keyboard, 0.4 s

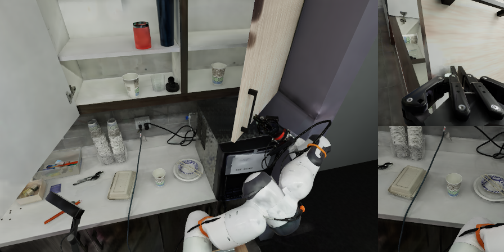R 333 593 848, -83 -50 22, 47 -86 -17, 10. Camera 1235, 0 60 80, 100 0 0

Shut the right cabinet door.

> a34 w30 k3 q1 l2
